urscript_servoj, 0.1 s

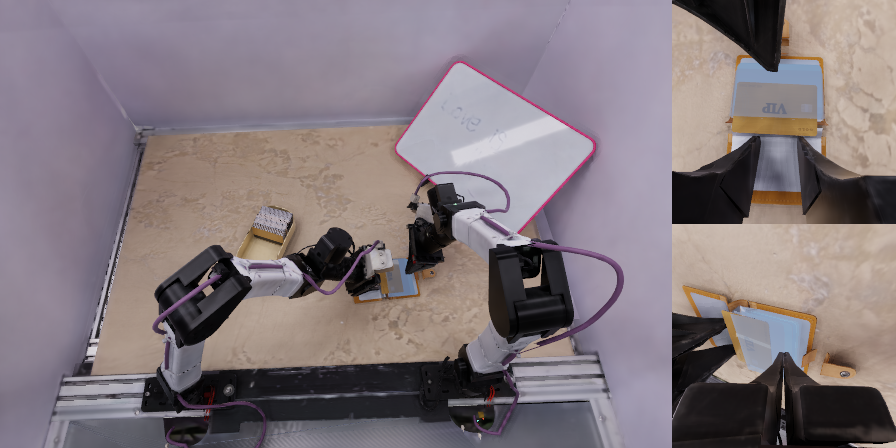R joints 7 97 55 -39 -22 6, 264 -207 29, 8 39 -92, 5 -92 -38, 0. L joints -53 116 59 21 26 19, 241 -123 24, 7 -85 -52, -100 -9 0, 39. Camera -86 -27 938, 47 0 -88, -4 -100 -2
servoj([0.1196, 1.6911, 0.9569, -0.6827, -0.3874, 0.1060]) # right
rq_move(255) # right
servoj([-0.9260, 2.0202, 1.0260, 0.3727, 0.4613, 0.3259]) # left
rq_move(142) # left

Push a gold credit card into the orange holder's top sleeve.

servoj([0.1231, 1.6985, 0.9588, -0.6904, -0.3833, 0.0872]) # right
servoj([-0.9376, 2.0416, 1.0799, 0.3750, 0.4645, 0.3170]) # left
rq_move(141) # left
